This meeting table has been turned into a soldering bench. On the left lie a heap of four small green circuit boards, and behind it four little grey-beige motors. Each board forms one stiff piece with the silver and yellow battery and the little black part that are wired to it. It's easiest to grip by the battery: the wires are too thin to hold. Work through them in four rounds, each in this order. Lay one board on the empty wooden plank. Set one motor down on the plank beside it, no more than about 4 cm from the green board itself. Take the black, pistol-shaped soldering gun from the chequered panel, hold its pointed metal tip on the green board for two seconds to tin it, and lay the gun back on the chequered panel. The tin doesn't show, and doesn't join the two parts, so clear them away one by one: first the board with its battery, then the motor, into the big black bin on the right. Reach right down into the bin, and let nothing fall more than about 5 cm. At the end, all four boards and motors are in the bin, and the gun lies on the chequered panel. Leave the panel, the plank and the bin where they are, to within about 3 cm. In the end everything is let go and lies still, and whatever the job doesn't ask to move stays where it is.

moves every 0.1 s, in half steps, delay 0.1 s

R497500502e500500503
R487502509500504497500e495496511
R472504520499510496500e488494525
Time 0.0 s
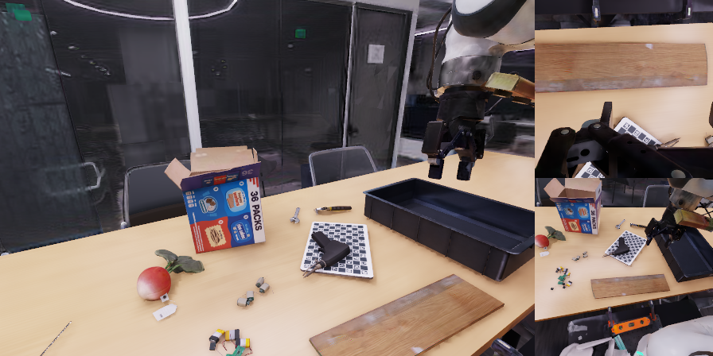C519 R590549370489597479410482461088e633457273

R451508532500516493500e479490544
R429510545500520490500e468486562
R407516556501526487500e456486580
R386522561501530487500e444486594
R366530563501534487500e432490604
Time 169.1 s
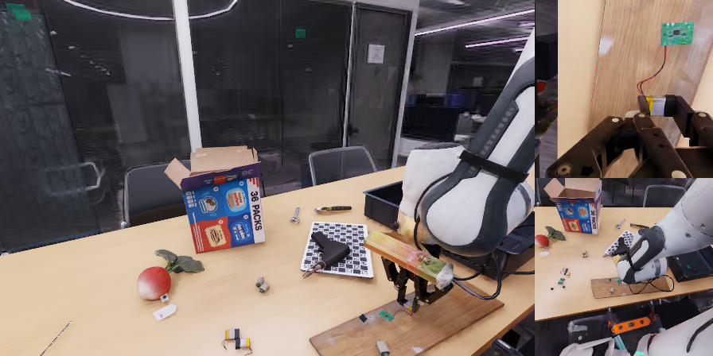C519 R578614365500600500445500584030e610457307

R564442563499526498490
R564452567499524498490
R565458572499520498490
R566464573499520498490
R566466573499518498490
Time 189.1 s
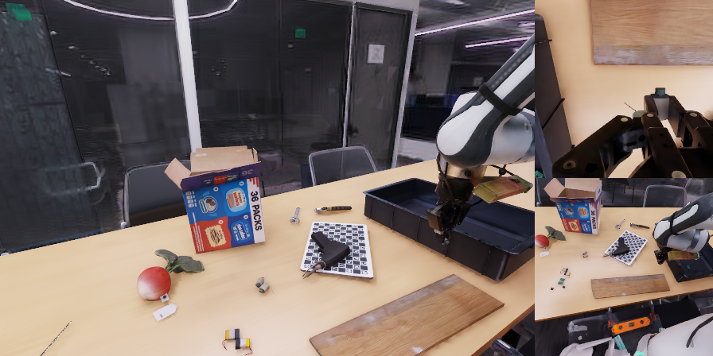C519 R613595396498600502409499459018e623456303

R584498585495482496490
R584500585495482496490
R583502586495482496490
R583502586495484496490
R583504586495484496490
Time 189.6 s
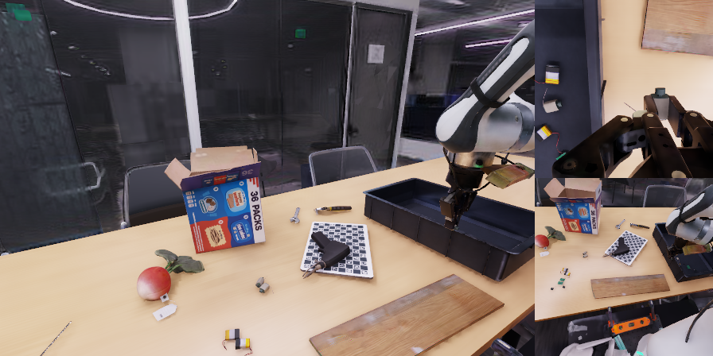C519 R628592409499600502413500450018e620458312

R583506586495482496490
R581508587493482497490
R581510587494482499490
R579514588494482499490
R578520587494482499490
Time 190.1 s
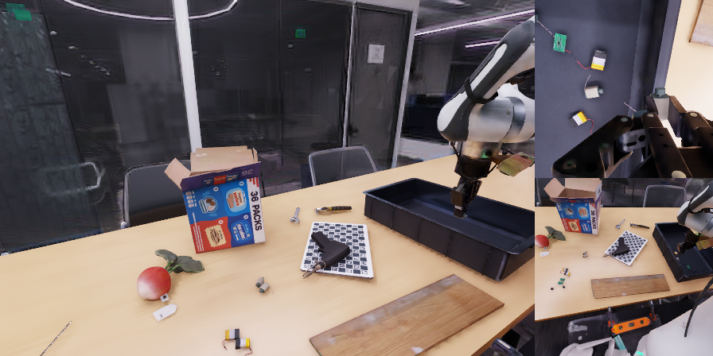C519 R641590421500600502418501443018e618461321

R575530586494482499490
R571540587494480499490
R567556585496478501490
R563570583494478502490
R553588572494484502490
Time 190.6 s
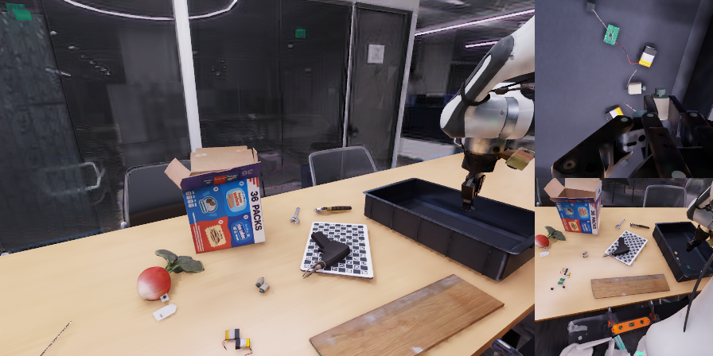C519 R655592432501600502423502436018e619468333

R546602565494488502490
R530616553495492503490
R518620543495494503490
R511600536498496504490
R506590533
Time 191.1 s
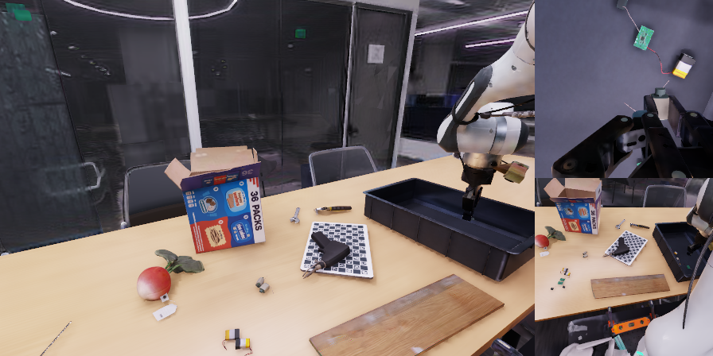C519 R662606439501600499426501432018e620478345

R502580528
R500574524
R501570522
R501562519
R501558519
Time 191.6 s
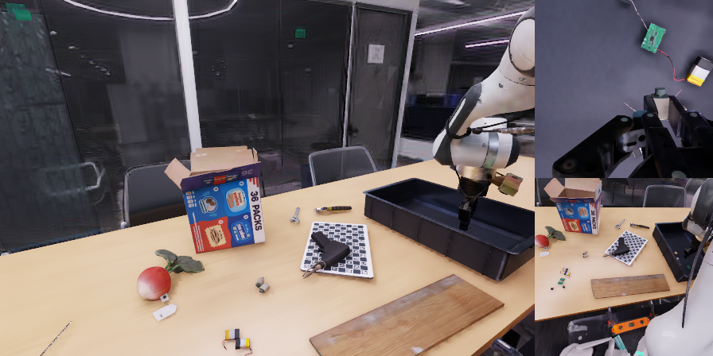C519 R662615440502600499426500432018e620483350

R501554519
R501552519
R500552517
R500554517
R499552516
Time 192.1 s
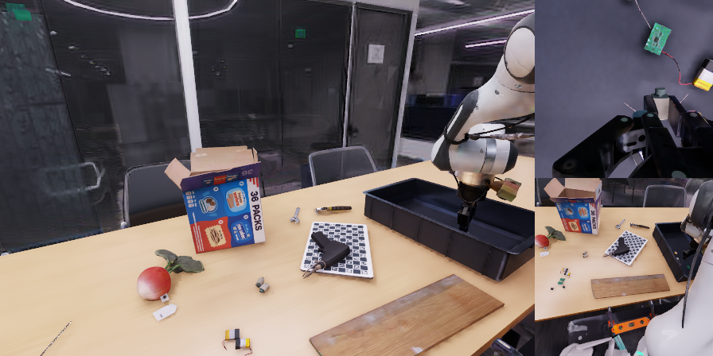C519 R662619440502600499426501432018e621486352

R499548516
R499542516
R500536517
R500534517502496503490
R499534516502496503490
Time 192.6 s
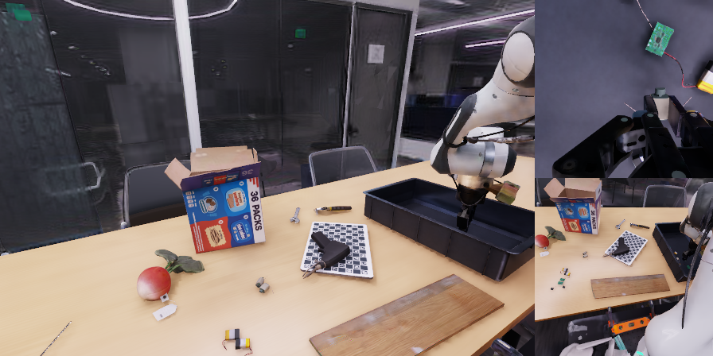C519 R662621441502600499427501432018e621487353

R501532512
R501524509
R502512506
R501502504
R498494501
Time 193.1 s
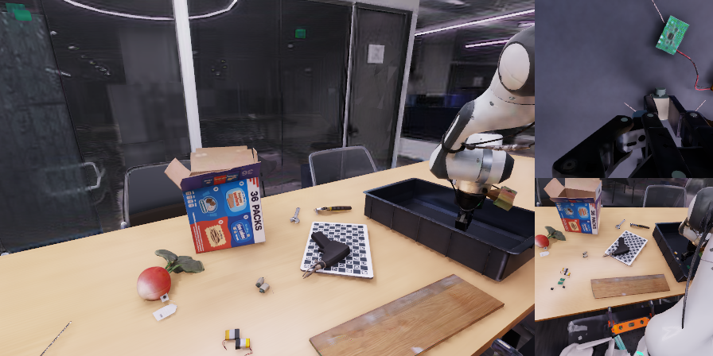C519 R663625442500600500428500431018e622490355

R497496500
R498498497
R498498497
R499498496
R499498496
R499498496
R499498496
R499498496
R499498496498500501519
R499498496498500501519
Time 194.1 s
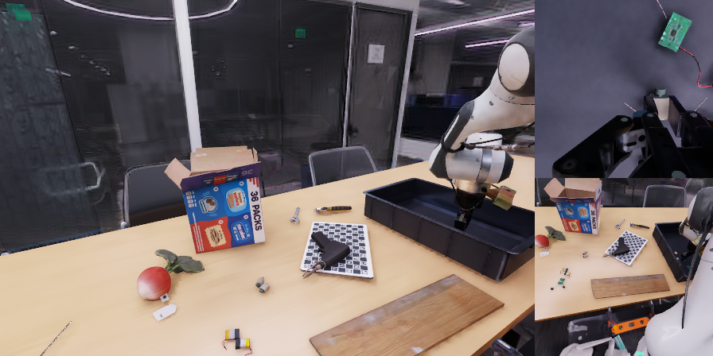C519 R663625443500600500428500431018e622490356

R499496496498500501519
R499496496498500501512
R499470496
R499442496
R494400492
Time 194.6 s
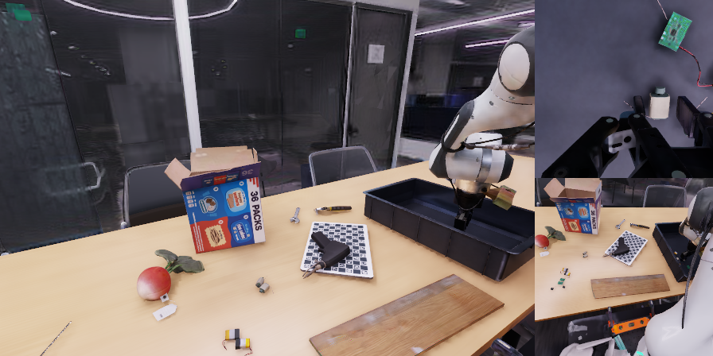C519 R662624443500600500428500431037e622488354

R488366486
R464356469497504500500
R438360451496508498500
R418396435496510498500
R409428427496512498500
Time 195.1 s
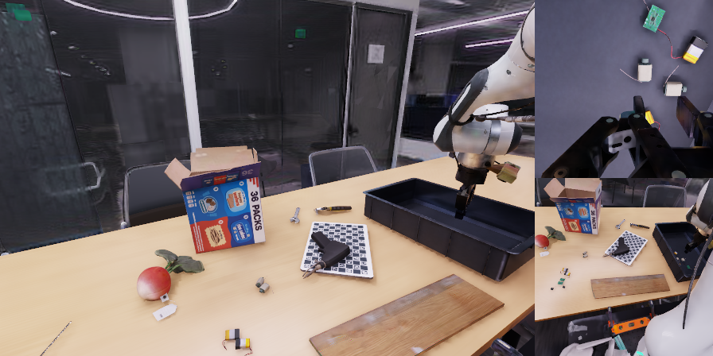C519 R658603443499600501427500431037e621479346

R411454423496514498500
R417472424495514496500
R419482427497514495500
R421486433499514496500
R422490438501514494500
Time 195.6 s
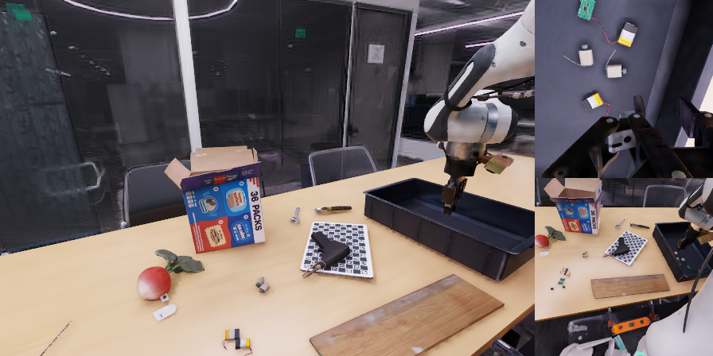C519 R641596433498600498423497436037e617469334

R422492438504514495500
R423494439504514495500
R421494440504514495500
R421494440504514495500
R421494443505514497500
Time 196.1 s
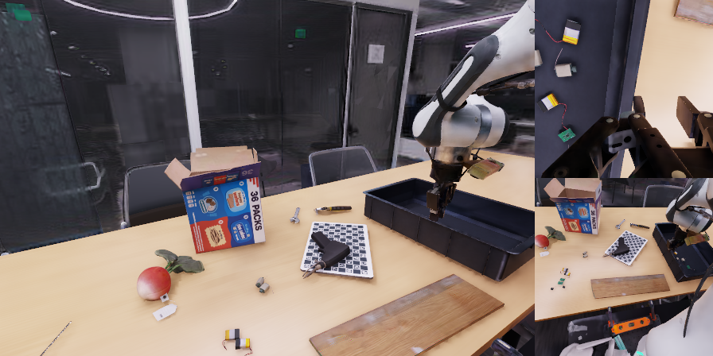C519 R625596423499600498419497441037e614464326

R419494444505514497500
R419494444505514497500
R419494447505514497500
R417494448505514497500
R417496448506514498500
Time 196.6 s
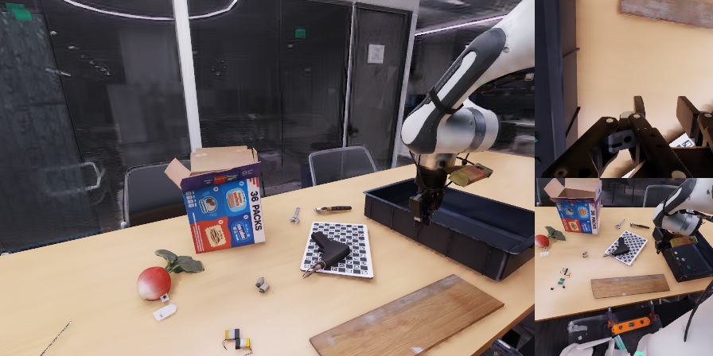C519 R609596414499600498415498447037e613461319

R417496448506512498500
R419496447504512499500
R417496448504514499500
R418496450504514499500
R418496450506514498500
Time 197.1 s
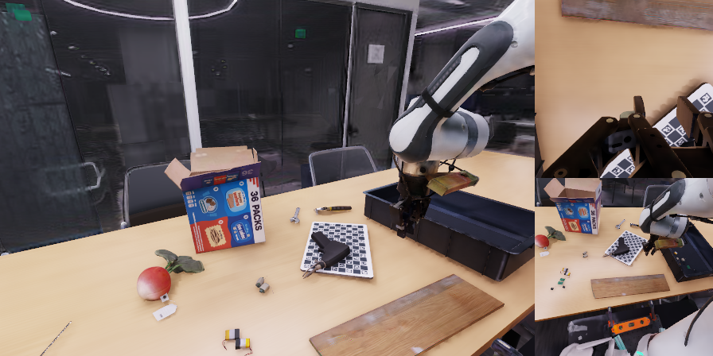C519 R593597404499600498412498453037e612459314

R418498450505514497500
R419498452506514498500
R418498453504512499500
R418500453504512499500
R419500454504514499500
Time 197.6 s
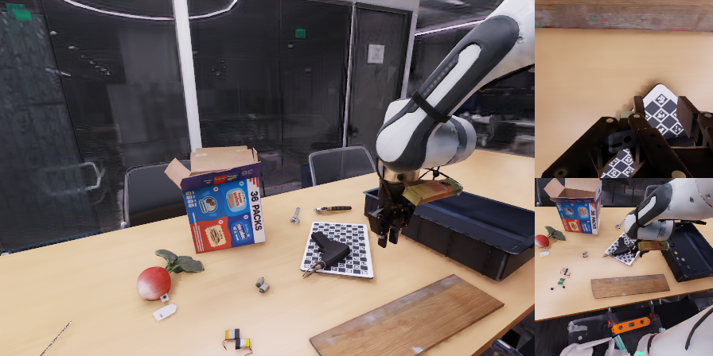C519 R577598395500600498409499459037e610458311

R418500453506514498500
R418502453506514498500
R418502453504514499500
R418502453504514499500
R419504454504514499500
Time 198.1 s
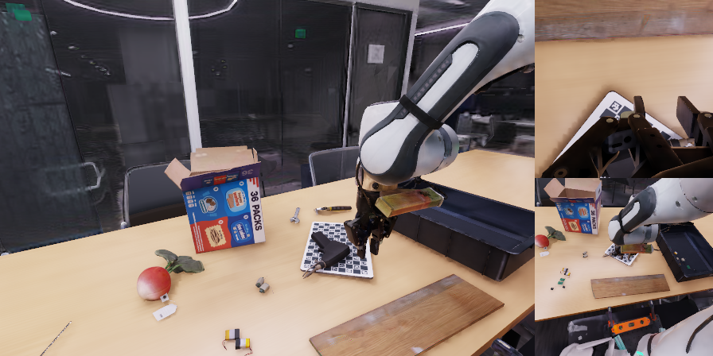C519 R560599386500600498406499465037e607458309

R418506457504514499500
R418508457504512499500
R417512458503512498500
R415514462503514498500
R411516464505514497500
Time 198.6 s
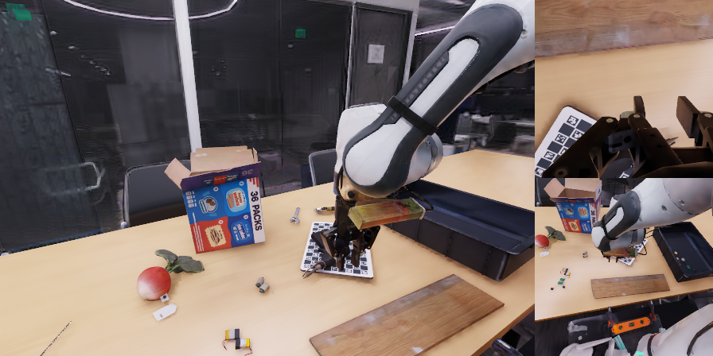C519 R545599375499600498404498471037e603458307

R409516468505514497500
R408518470505514497500
R405518469503514498500
R405518469503514498500
R405518469503512498500
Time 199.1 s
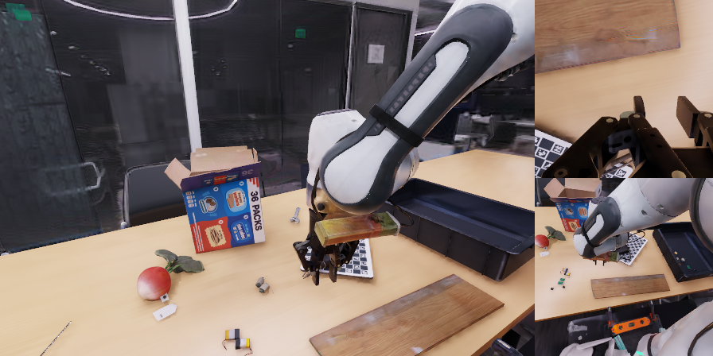C519 R530601366499600498403499477037e597460307

R405520469503512498500
R405520469503514498500
R405520466503514498500
R405520466503514498500
R404520465502514496500
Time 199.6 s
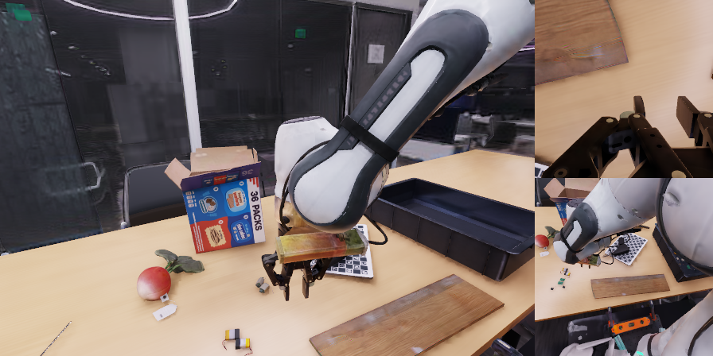C519 R512603357498600499401498484037e589463307

R404520465502514496500
R431518478501510494500
R437518480503510493500
R445516485503510493500
R447514484503510493500
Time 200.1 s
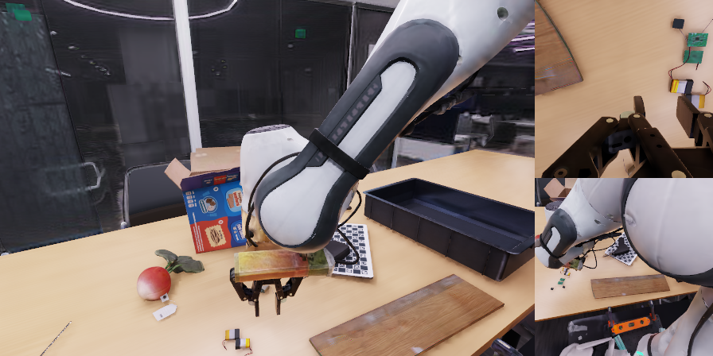C519 R500605351498600499401497489037e583466307

R459512487501506494500
R463512489501506494500
R469510490501506494500
R470510492503506493500
R471510491503506493500
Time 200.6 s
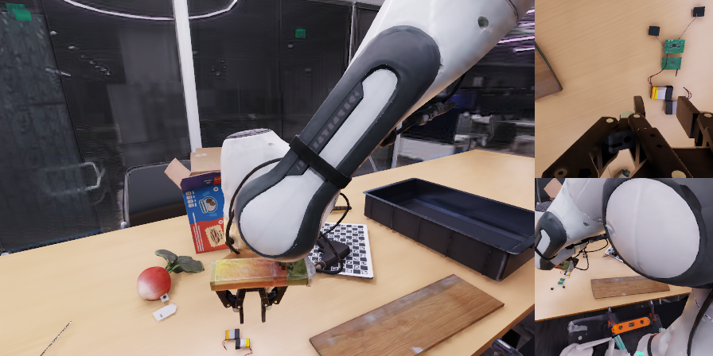C519 R493606348498600499400497492037e579468307

R474510491503506493500
R475510493501506494500
R478510493501506494500
R478510493501504494500
R484510494501504494500
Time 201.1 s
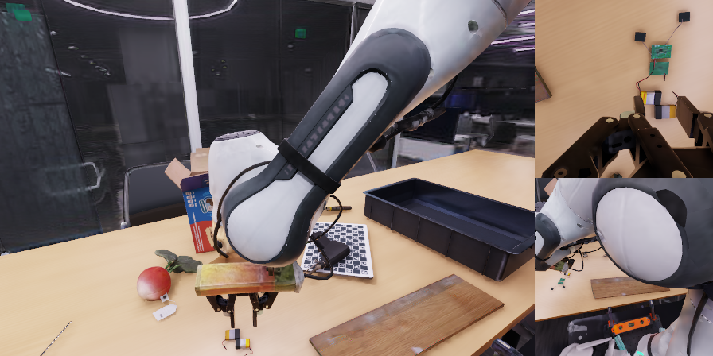C519 R489606346498600499400498494037e577469307

R488510496503504493500
R493510500503504493500
R494508502503504493500
R495508503503504493500
R495508503503502493500
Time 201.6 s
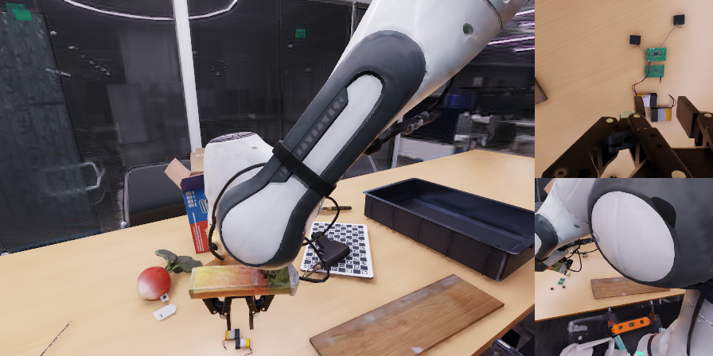C519 R488606345498600499400498494037e576470307

R495506503
R497506502
R500504503
R502502503
hold
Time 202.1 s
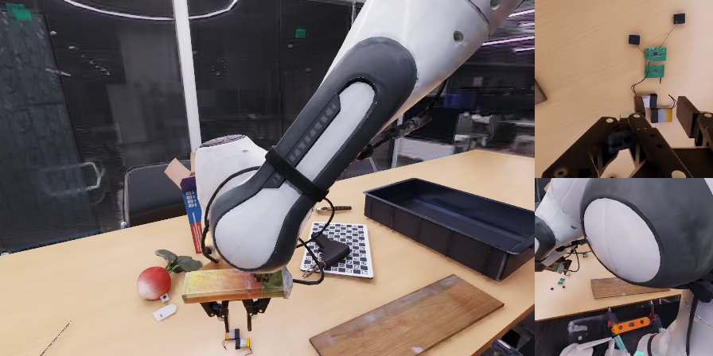C519 R487608345501600500400501495037e574471307

R501496502
R502496499
hold
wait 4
R503518518500500503515
R501538536500500503515
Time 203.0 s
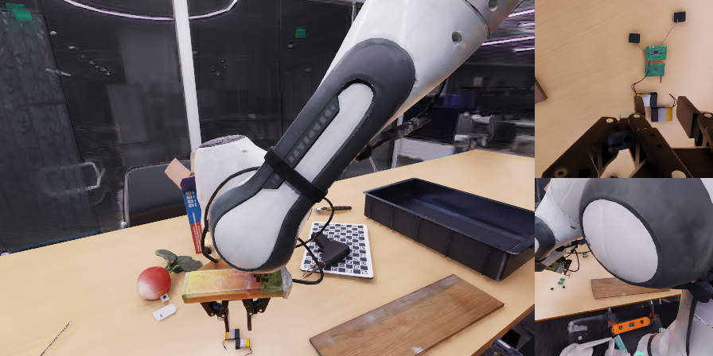C519 R487608345501600500400501495038e574472307

R500554542500498503513
R494568541
R487572531
R483570522
R483556514
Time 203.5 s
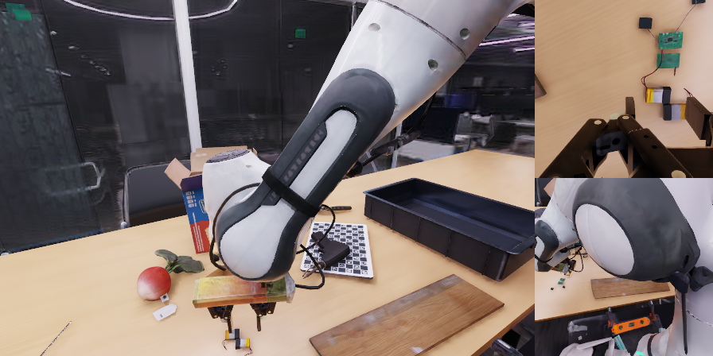C519 R489615350502600500400502496052e571475310

R482548513
R482540510
R485534510
R485532510
R487530509
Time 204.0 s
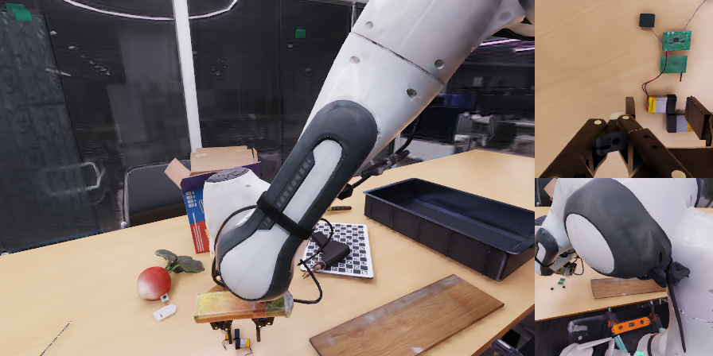C519 R489622350503600500400503495052e567479312

R487530509
R487532509
R487528509
R487522509
R487516509
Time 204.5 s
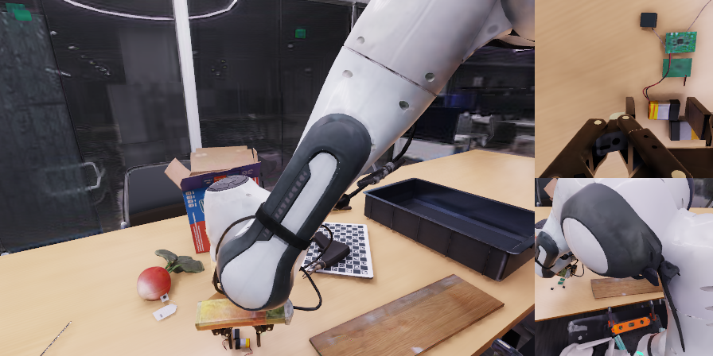C519 R489625351503600500400503495052e565481312

R487512509
R487510509
R490510507
R493508500
R495506496
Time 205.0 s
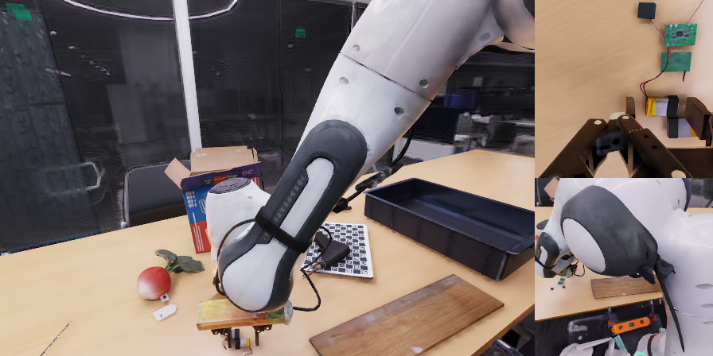C519 R488627352501600501400501494052e565482313

R495502493
R497498495
R499498496
hold
hold
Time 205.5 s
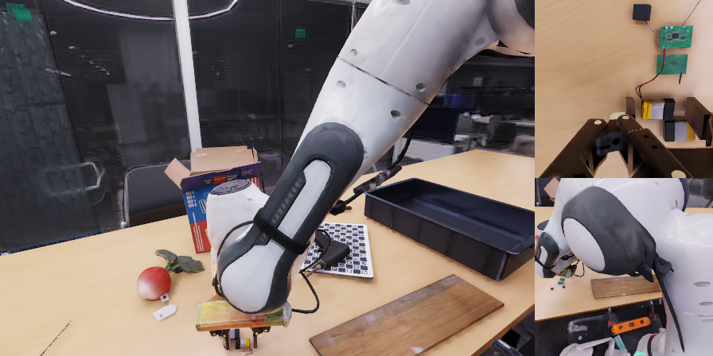C519 R487627352500600500400500494052e564482314

hold
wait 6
R503498500499500498460
R503498500499500498460
R503498500499500498460
R502498499499500498460
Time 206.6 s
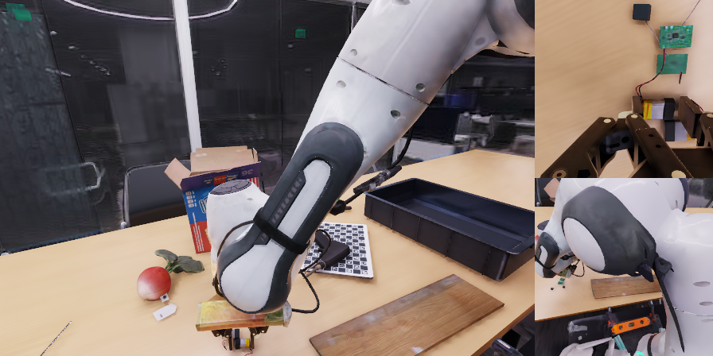C519 R487627352500600500400500494031e564482314

R502498499499500498469
R502498499499500498470
R502498499499500498470
hold
hold
hold
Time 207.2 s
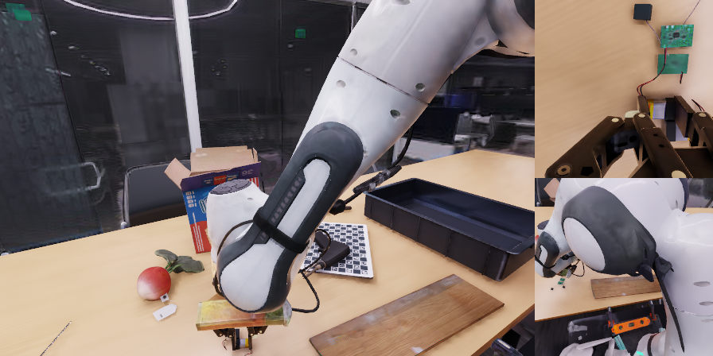C519 R487627352500600500400500494030e565482314

hold
R499472498
R499446498
R508422501
R518406502
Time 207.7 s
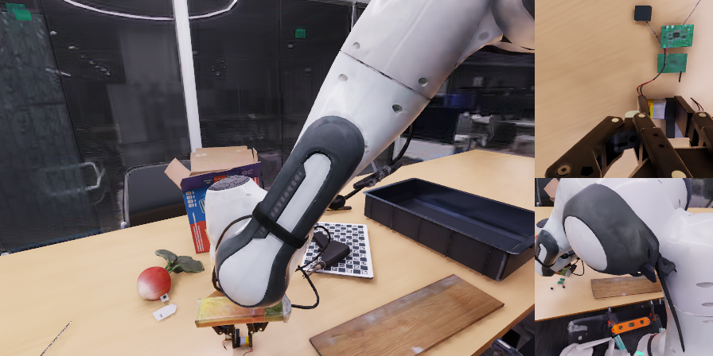C519 R487625352501600499400501494030e566481313

R542406504
R566416503
R563442500
R554464496
R534482493
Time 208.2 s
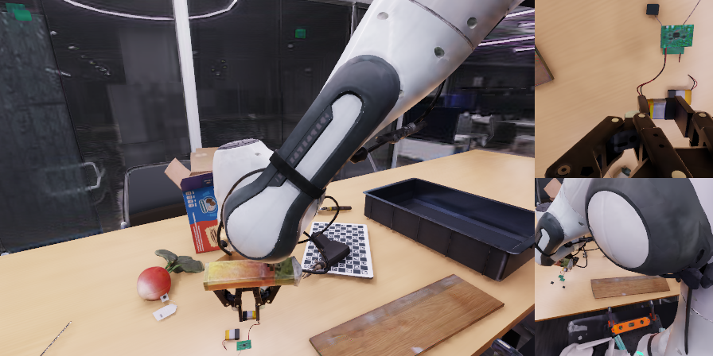C519 R492610354501600499400501494030e574472311

R521494492
R513500494
R509500496
R508498497
R506498498
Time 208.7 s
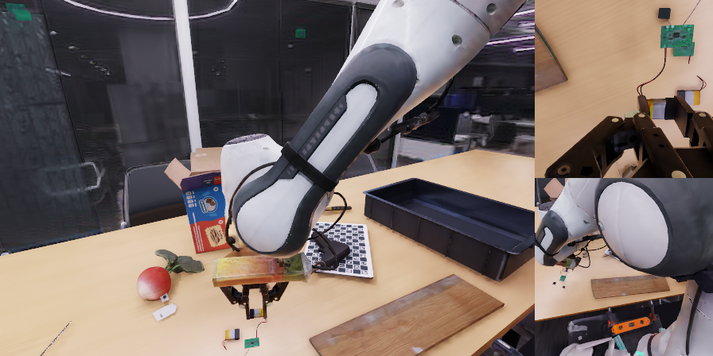C519 R495609353501600499400501494030e577470310

R504498499
hold
hold
hold
hold
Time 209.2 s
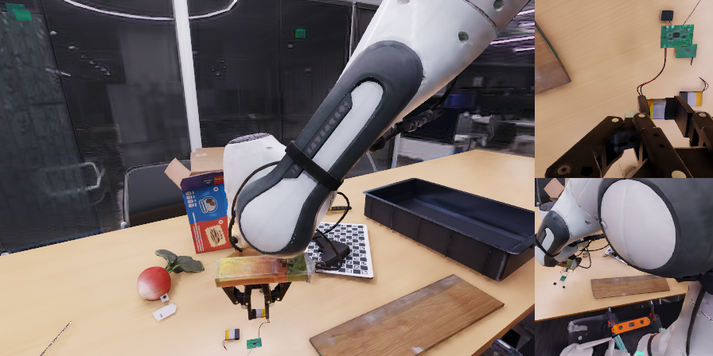C519 R496608353501600499400501494030e578470310

hold
hold
hold
hold
R525502504502510499490
R552502505502520499490
